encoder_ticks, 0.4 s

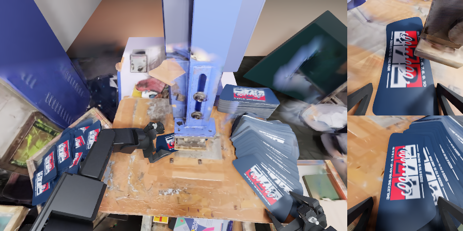R joints 12 28 0 -110 -14 23 35, 372 -249 24, 78 30 -55, 49 -84 25, 94. L joints 52 -18 -33 35 11 -66 -13, 587 122 13, 26 -73 -63, -95 -32 -1, 95. Camera 304 75 595, 58 2 -81, 1 -100 -2
2179,2364,2046,801,1884,2304,2450,94,2635,1849,1677,2442,2177,1295,1906,95

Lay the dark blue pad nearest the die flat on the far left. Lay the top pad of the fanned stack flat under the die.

2176,2364,2046,811,1884,2306,2448,85,2630,1850,1680,2443,2186,1299,1886,88
